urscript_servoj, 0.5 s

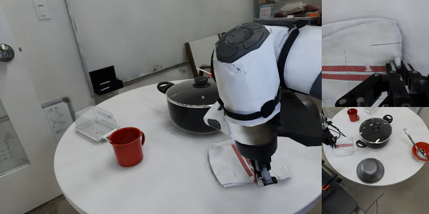R joints 23 37 -2 -139 -52 160 31, 359 129 19, -4 -31 -95, -67 72 -21, 10. Camera 233 527 398, 65 -63 -42, -73 -68 -12
servoj([0.3959, 0.6395, -0.0291, -2.4279, -0.9021, 2.7953, 0.5442])
rq_move(226)

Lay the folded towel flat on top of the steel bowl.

servoj([0.6316, 0.4861, -0.1483, -2.4813, -1.0867, 2.5504, 0.8546])
rq_move(255)
